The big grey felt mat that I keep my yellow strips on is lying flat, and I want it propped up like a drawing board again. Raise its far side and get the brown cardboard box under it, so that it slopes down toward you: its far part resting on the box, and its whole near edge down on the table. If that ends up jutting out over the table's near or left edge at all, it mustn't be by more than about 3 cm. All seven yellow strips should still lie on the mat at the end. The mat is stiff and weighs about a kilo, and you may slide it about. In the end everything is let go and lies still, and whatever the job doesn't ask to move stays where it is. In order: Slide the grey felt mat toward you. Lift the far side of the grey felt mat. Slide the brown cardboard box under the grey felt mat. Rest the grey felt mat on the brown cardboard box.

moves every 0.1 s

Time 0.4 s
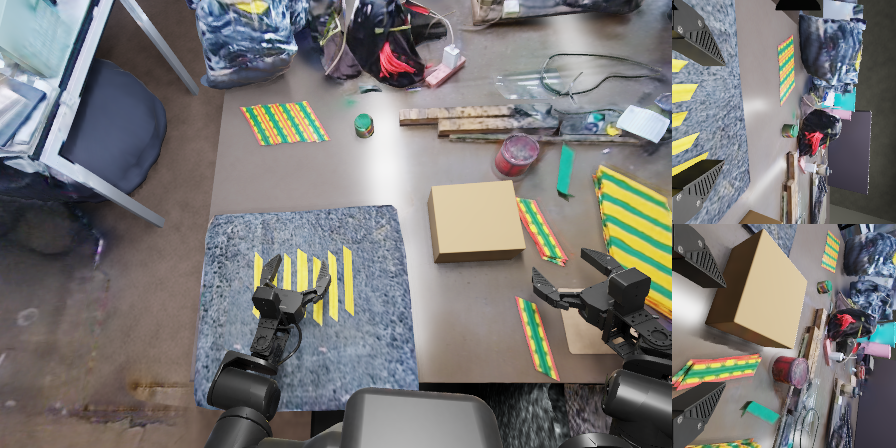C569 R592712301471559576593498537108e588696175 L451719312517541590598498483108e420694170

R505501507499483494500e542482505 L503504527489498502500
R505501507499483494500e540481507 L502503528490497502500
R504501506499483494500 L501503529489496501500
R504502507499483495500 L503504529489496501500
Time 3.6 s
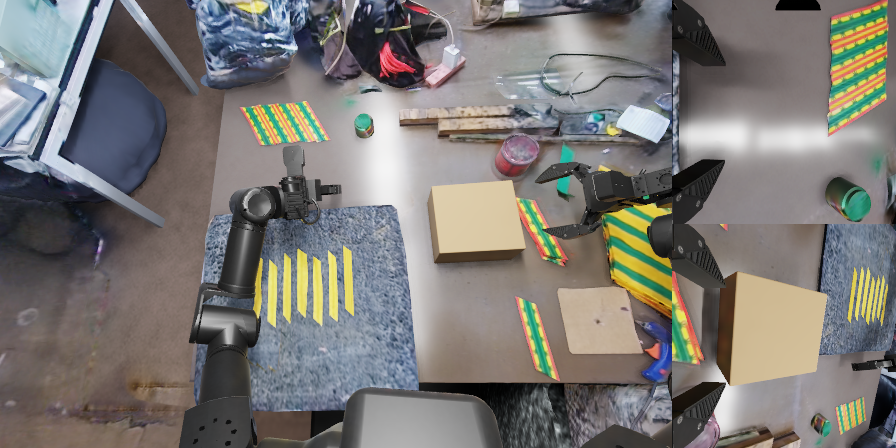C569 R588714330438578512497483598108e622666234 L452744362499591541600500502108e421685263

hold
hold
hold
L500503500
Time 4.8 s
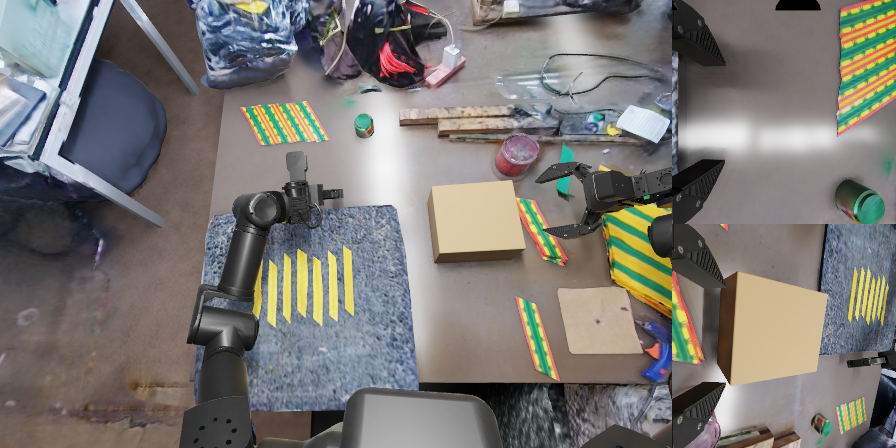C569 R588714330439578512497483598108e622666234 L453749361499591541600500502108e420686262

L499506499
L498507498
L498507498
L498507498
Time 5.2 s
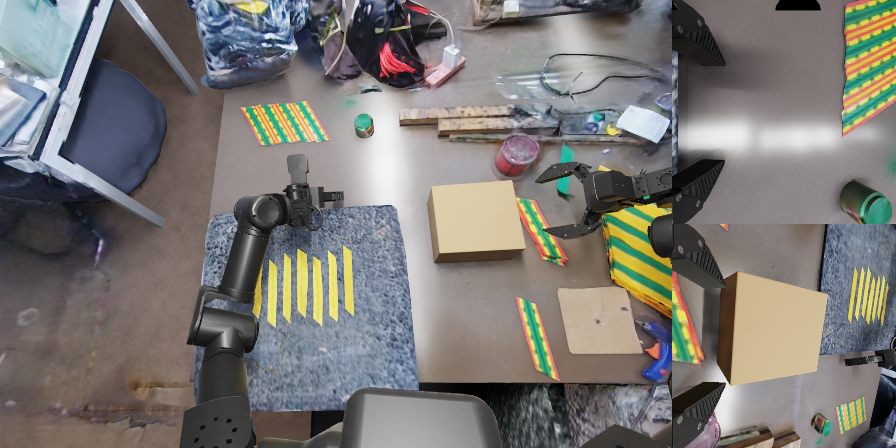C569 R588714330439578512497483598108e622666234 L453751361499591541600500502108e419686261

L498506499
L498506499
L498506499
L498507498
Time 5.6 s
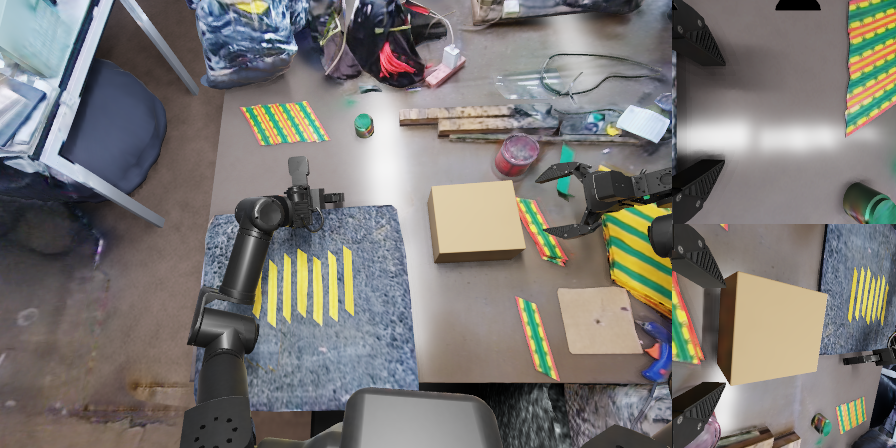C569 R588714330439578512497483598108e622666234 L453753361500591541600500501108e419687260

L498507498
L498507498
L498507499
L500500500
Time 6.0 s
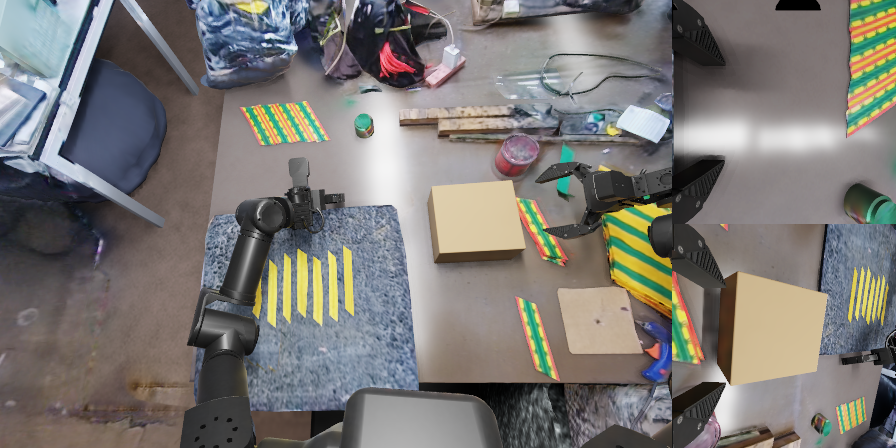C569 R588714330439578512497483598108e622666234 L453754361500591542600500502108e419687260

L500500500500500500500
hold
hold
hold
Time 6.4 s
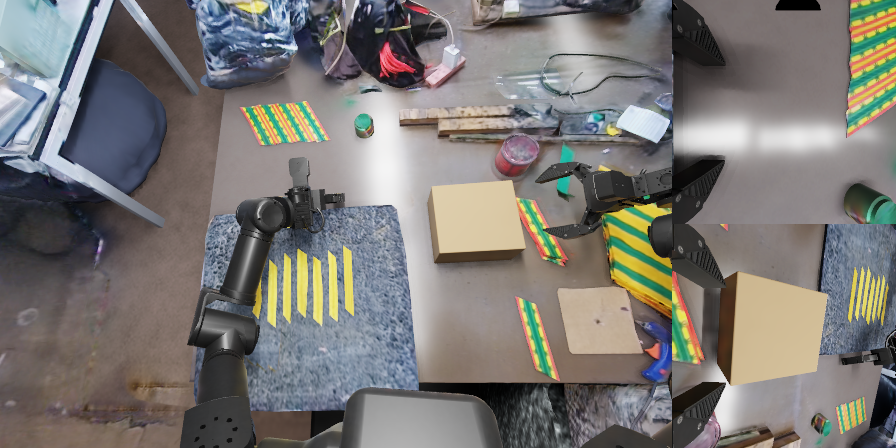C569 R588714330439578512497483598108e622666234 L453754361500591542600500502108e419687260

hold
L499499494
L500497489501501500500
L501497485503502500500
L502497483504503500500
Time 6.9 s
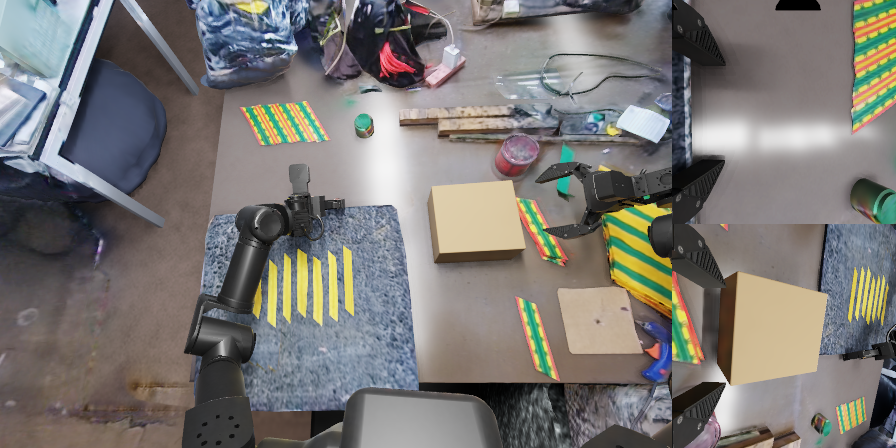C569 R588714330439578512497483598108e622666234 L453754357500590545600500500108e416690255

L505497478504504500500
Re504492501 L508499471502505500500
Re504491501 L507501469500504500500
R502501499 L505503469499504500500
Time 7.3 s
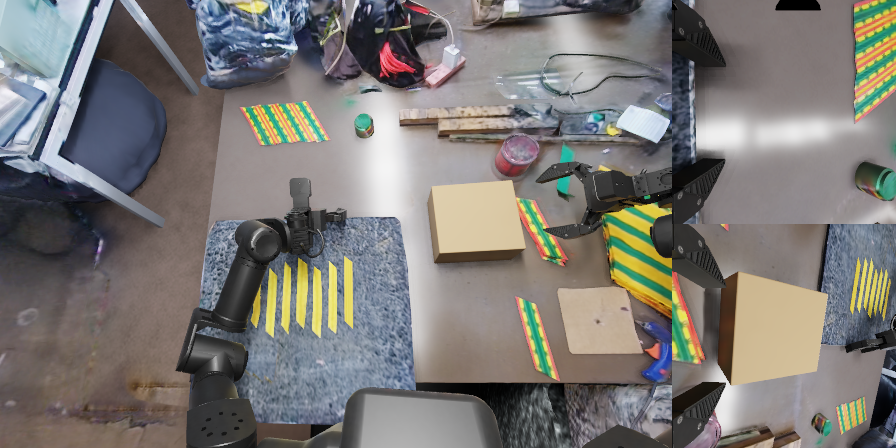C569 R589714330439578512497483598108e623664234 L455751348503587549600499496106e411693247

L503490484503503500500
L501477498507502500500
L498467500511500500500
L494462497513499499500
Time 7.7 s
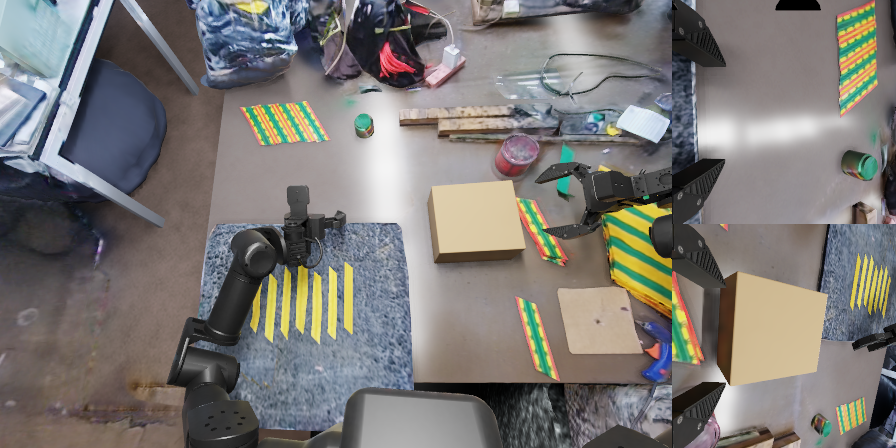C569 R588715330439578512497483598108e623664234 L455742345504582557600500494107e407694240

L491477482511499499500
Re503492501 L488490473509499500500
Re503492501 L488499466507500500500
L488498466507500500500e483498452
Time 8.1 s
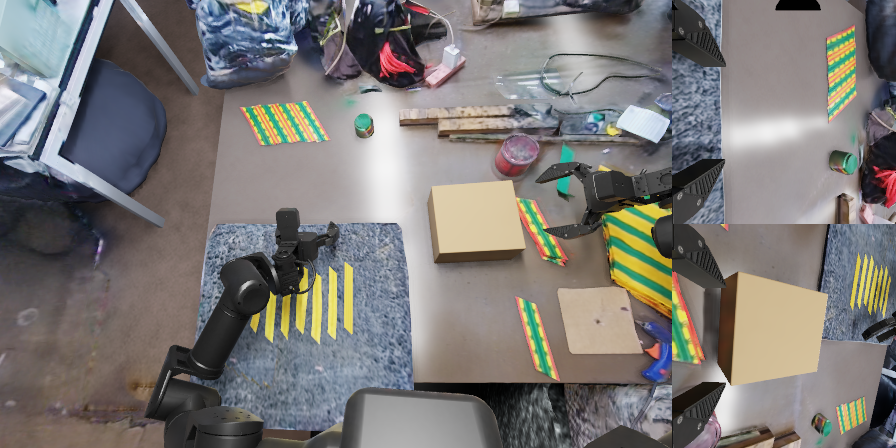C569 R588714330439578512497483598108e624662234 L451738335503574567600501495107e398693224

L487497466507499500500e485495451
L488497466507499499500
L487498466507499499500
L487499465506499500500
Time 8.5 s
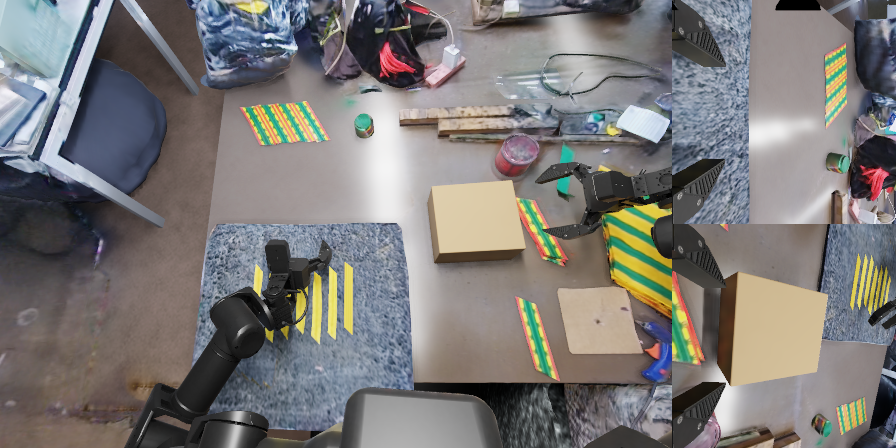C569 R588715330439578512497483598108e624662234 L446737322503566575600500496107e392689205

L487499465506499500500
L487499466506499500500
L487500465506499500500
L488499465506499500500
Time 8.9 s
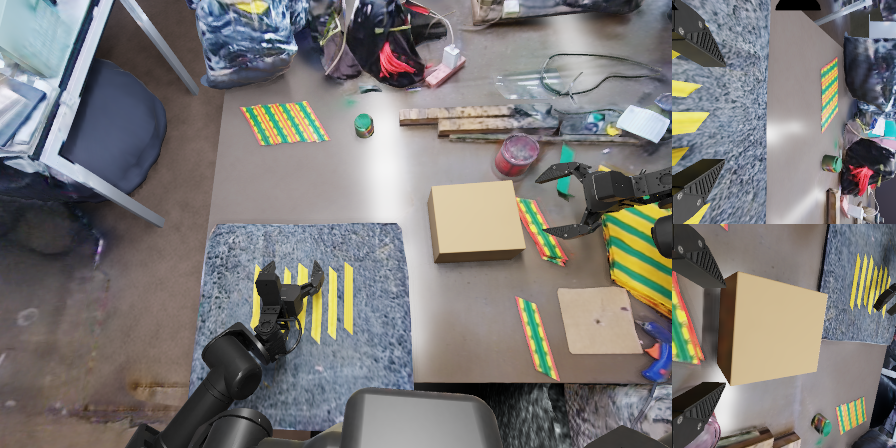C569 R588714330439578512497483598108e624662234 L441736309502558581600501497107e388680187

Re502494502 L488500465506499499500
Re502494502 L487500465506499499500
L487501464505499500500
L487502464504498500500
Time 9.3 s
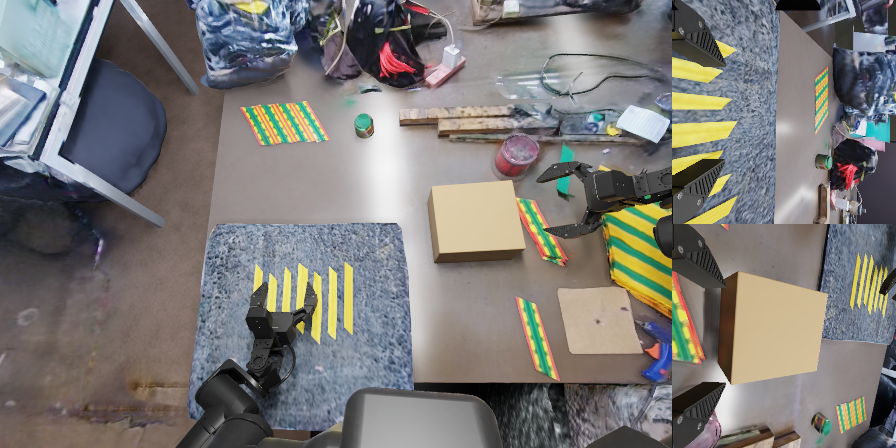C569 R589714330439578512498483598108e624661234 L437735296502550587600500498107e389670173

L488503464504498500500e513480467
L489503465504499500500e514480469
L490504464503499500500
L491503464502499500500
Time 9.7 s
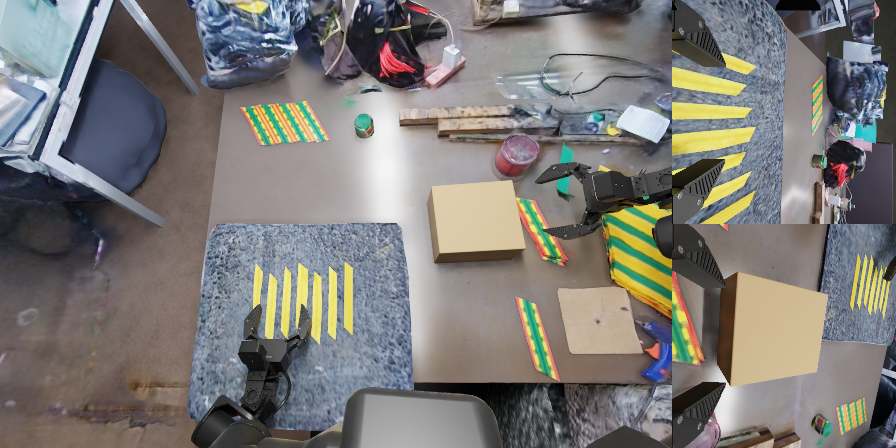C569 R588715330439578512497483598108e624661234 L433735282501544590600500499107e394662161

L494504464501499500500
L495504464501499500500
L496504463
L497505463501499500500
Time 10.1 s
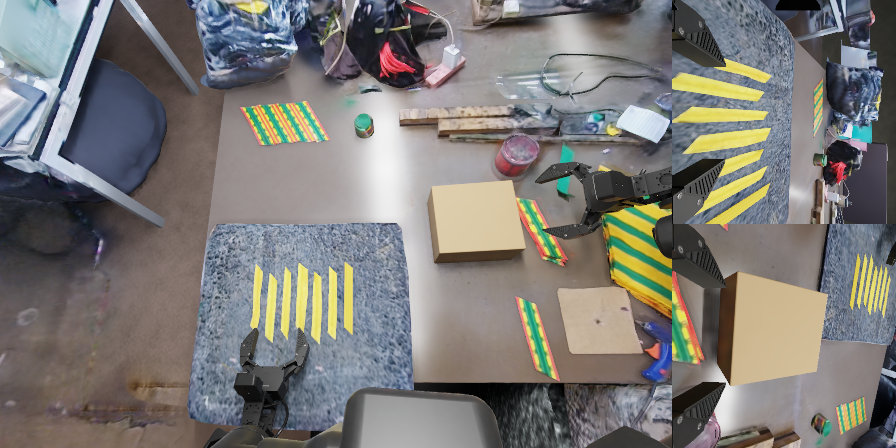C569 R588714330439578512497483598108e624661234 L432735268501542591600500499107e398655154

L498505464e515487484
L498506463
Re502495502 L498504464
Re502494502 L499504464
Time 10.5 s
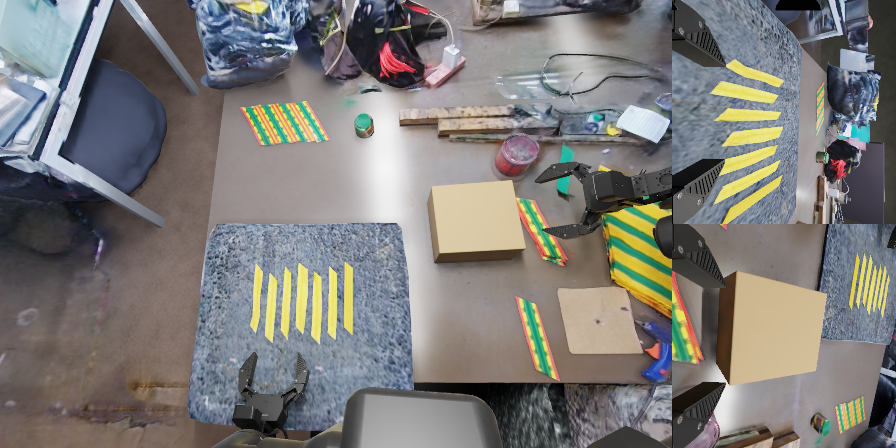C569 R588714330438578512498483598108e625660234 L432736254500541591600500500107e403650149

L499504464
L498505463500500500500
R500512500 L498505464
R500525500 L499506464
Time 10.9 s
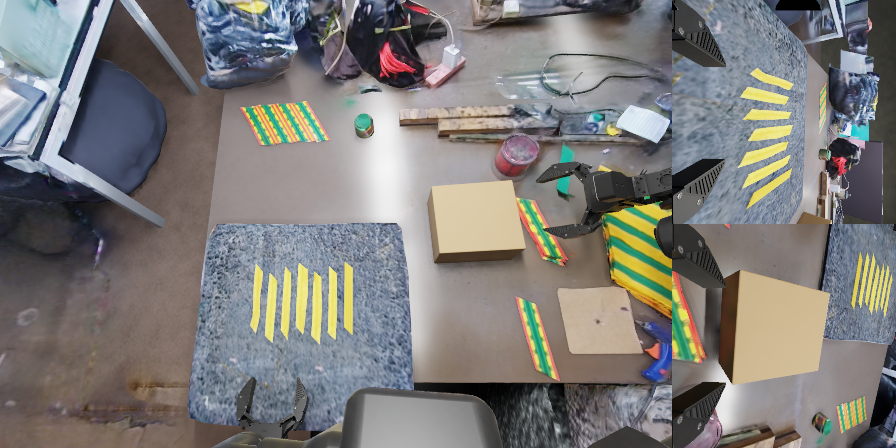C569 R589716330439578513497482598108e624660235 L432737240501541591600500499107e407647146

R499535500 L499506464e516498491
R499536499 L499508465e515500492
R499522499 L498506478
R500519499 L499508483
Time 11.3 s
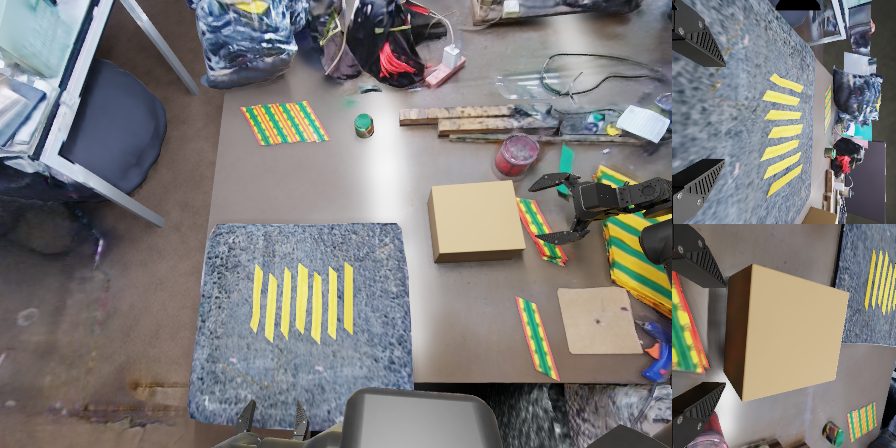C569 R589728330439578512497483598108e621665237 L431740228500541591600500500107e411646144

R500519501 L500508484499500500500
R499521501 L500510482
R499514500 L500506489
R500510501 L500506491499500501500
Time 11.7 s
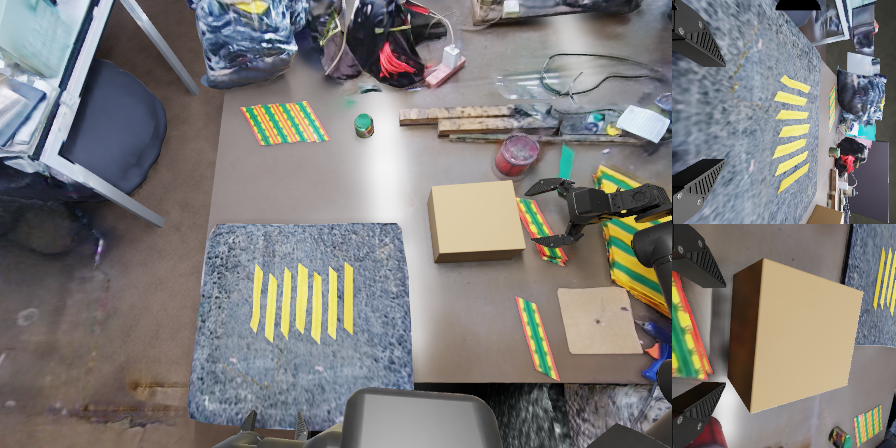C569 R589734330439578512497483598108e619667239 L431743222501543590600500499107e413647143

R500509501 L500505492
R499509501 L499505493e497503502
R499508501 L499505494499499500500e495504503
R499507502500501500500 L500504496
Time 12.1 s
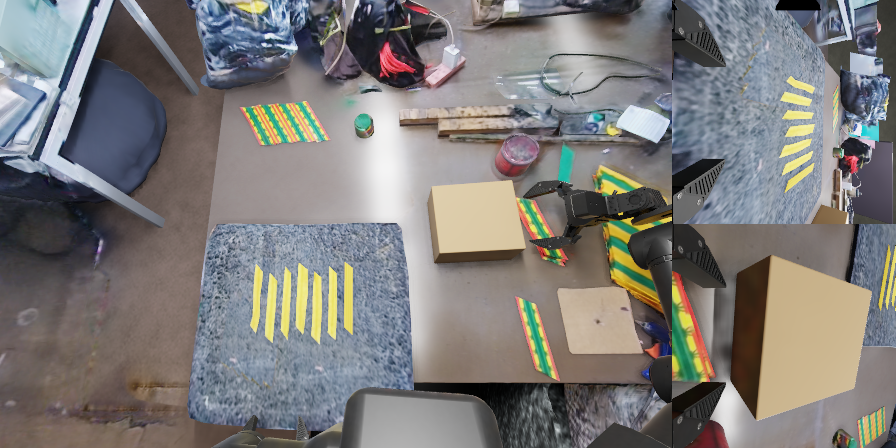C569 R589738330439578512498483599108e617668240 L431744219500544590600500500107e412648143

R499506502 L500504495
R500507501 L499504495
R500506500 L499504496499500500500
R499502501 L500502499
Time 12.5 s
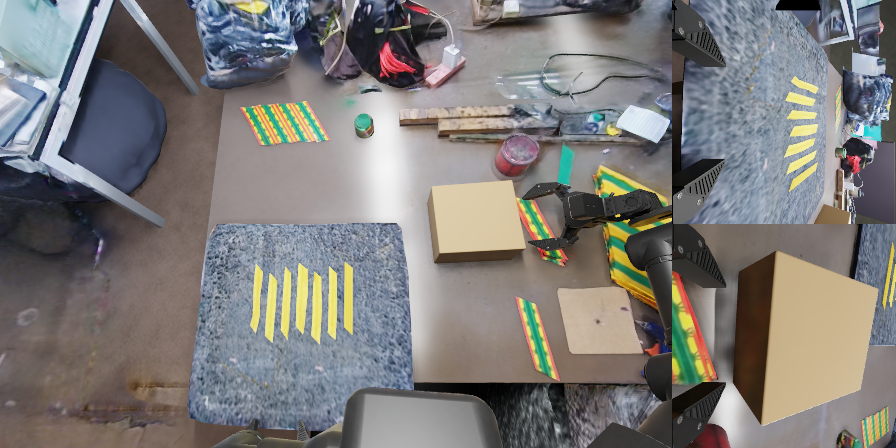C569 R589740330439578512499483599108e616669240 L431746217500545589600500500107e413649143

hold
hold
hold
hold
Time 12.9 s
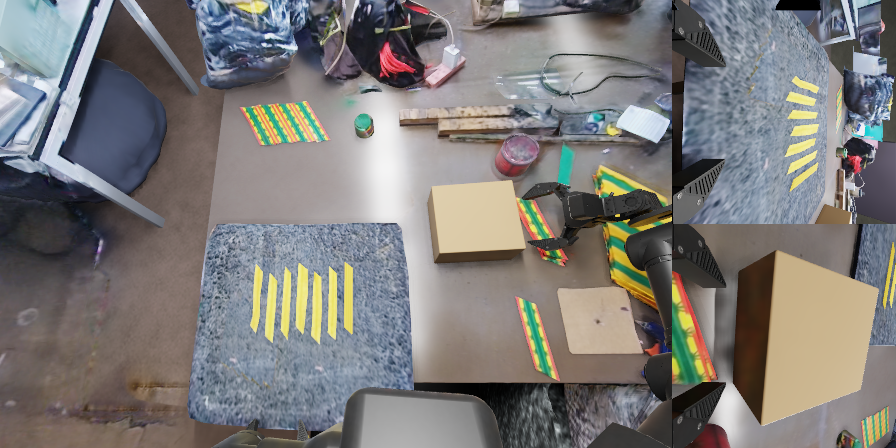C569 R589740330439578512498483599108e616669240 L431746217500545589600500500107e413649143

hold
hold
hold
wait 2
L501503500
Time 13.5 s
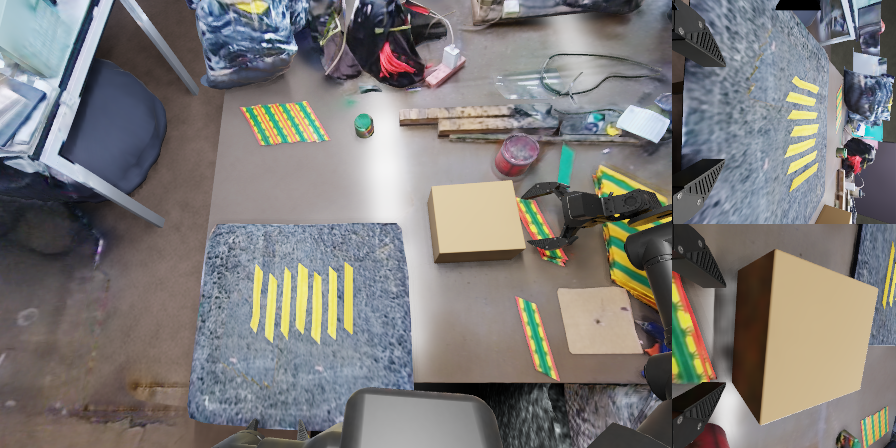C569 R589740330439578512498483599108e616669241 L431746218500545589600500500107e413649143

L502505501
L503505500
L504506499
L504507499
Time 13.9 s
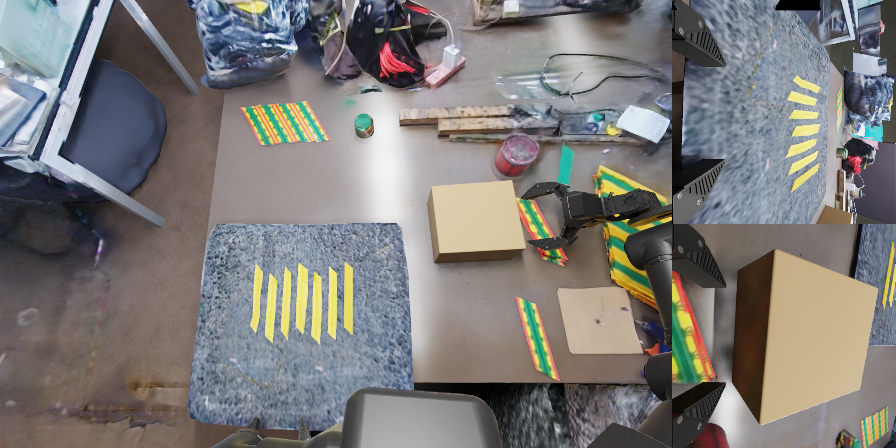C569 R589740330439578512498483599108e616669241 L432748218500545589600500500107e413651144

L504507500
L500500500
L500500500500500500500
hold
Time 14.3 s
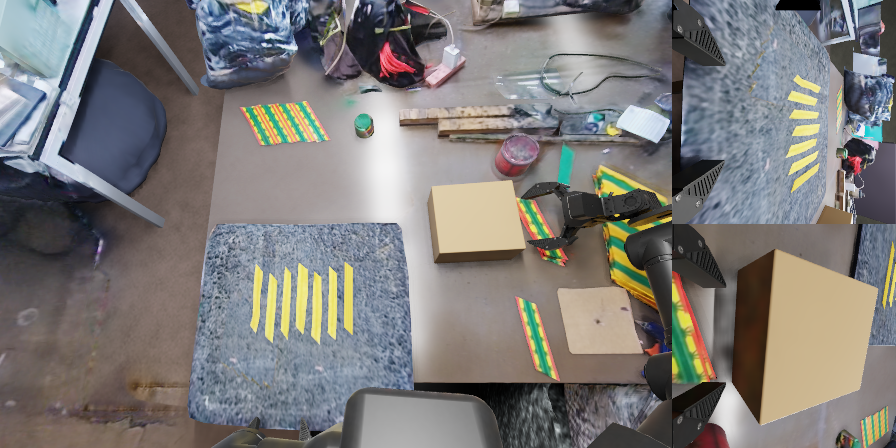C569 R589740330439578512498483599108e616669241 L432748218500545589600500500108e413651144

hold
L500505500
L500509500
L500513500
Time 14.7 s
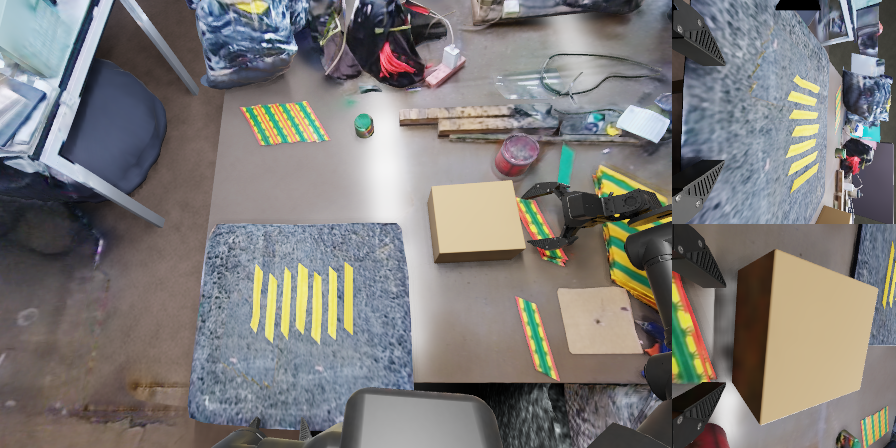C569 R589740330439578512498483599108e616669241 L432748219500544590600500500108e414653144

L500516500
L500519501
L500519501
L500514501
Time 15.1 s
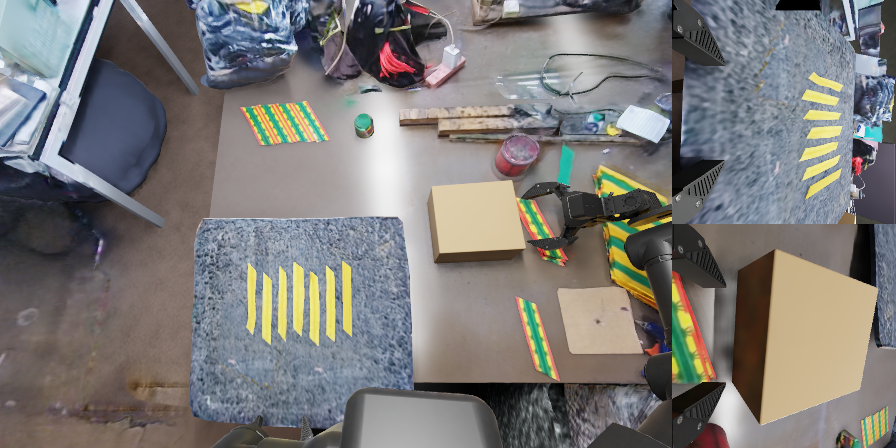C569 R589740330439578512498483599108e616669241 L432753219500544590600500501108e415657145

L500512501e496510505
L500512502e496510506
L501514502
L501512502
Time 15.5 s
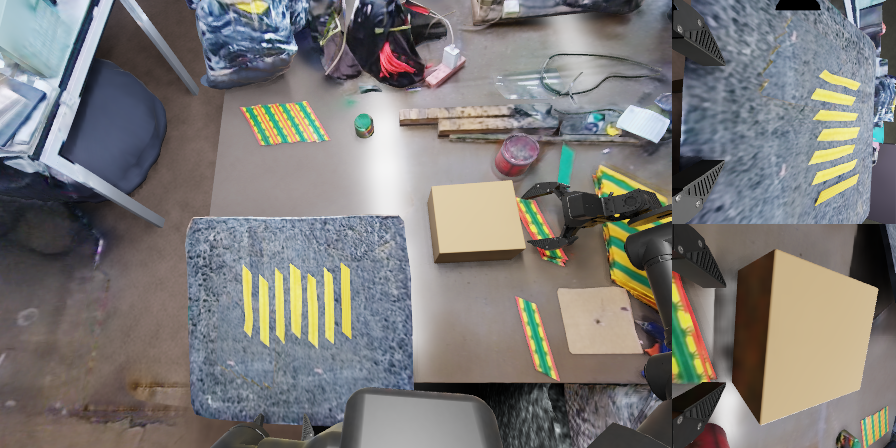C569 R589740330439578512498483599108e616669241 L432756219500544590600500501108e414660146

L500511502
L500511502
L500510502
L500508501
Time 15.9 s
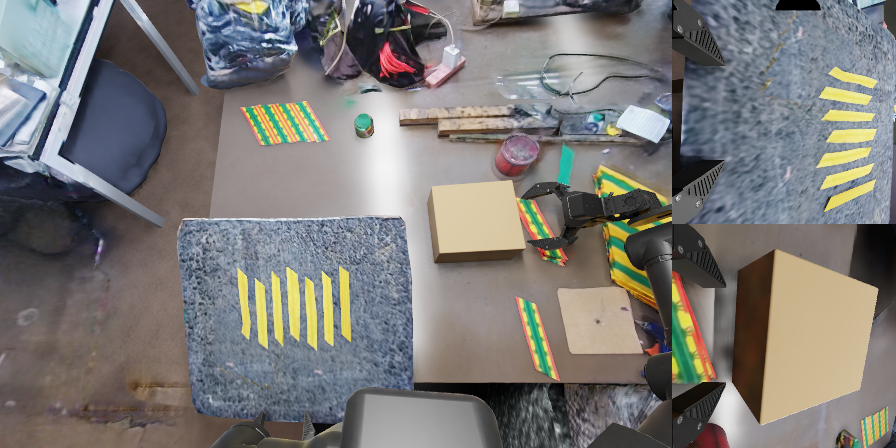C569 R589740330439578512498483599108e616669241 L432758220500544590600500501108e414662147

L501506501
L500505500
L500505500
L500505500
L500504500
L500504500
L501504500
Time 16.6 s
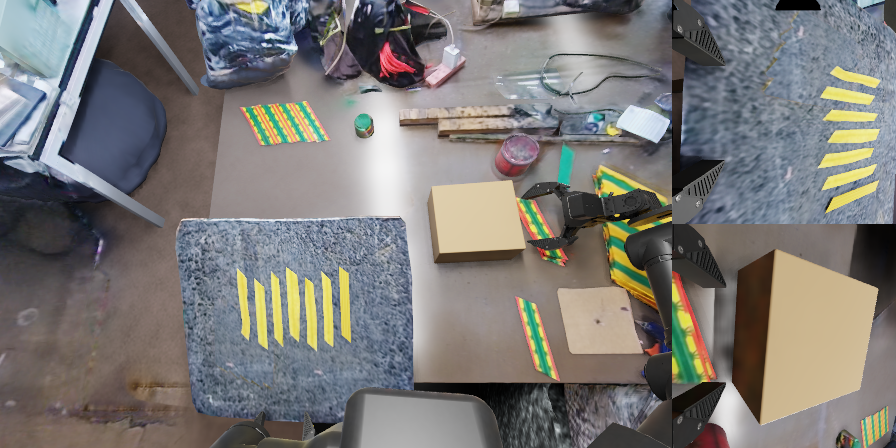C569 R589740330439578512498483599108e616669240 L432758220500544590600500501108e414663147

R493500500500500500469 L501504500
R487500501500500500469 L500504500
R480502499500500501473 L500504500
R478503498500500501486 L501504500
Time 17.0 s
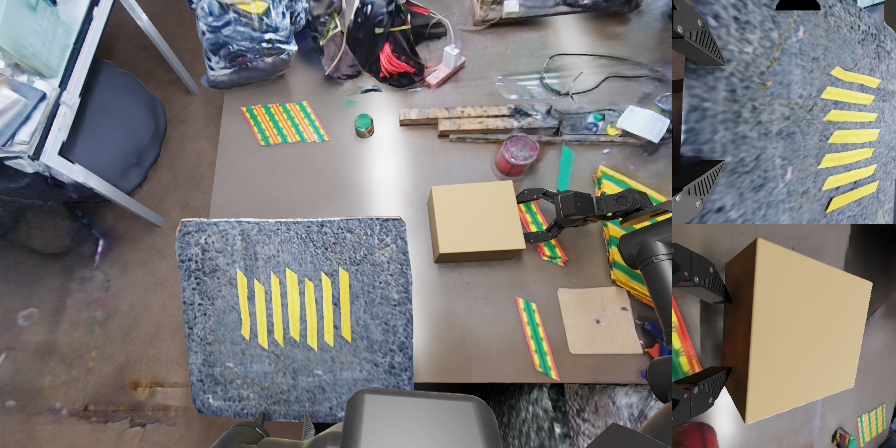C569 R584740332438578514500482598078e617670239 L432758220500544590600500501108e414663147

R472503495498500502500 L501504500
R465502495497501504500 L500504500
R461502495497502505500 L500504500
R461502495497502504500 L501504500
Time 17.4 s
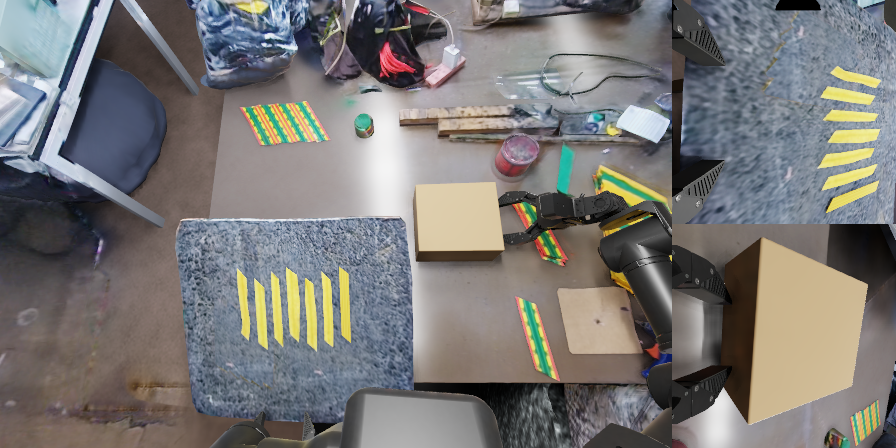C569 R572740331436575514504486599077e617671237 L432758220500544590600500501108e414663147

R460502495497501504500 L501504500
R459501496498501505500 L500504500
R459502497498501505500 L500504500
R460502497498500504500e488515500 L500504500
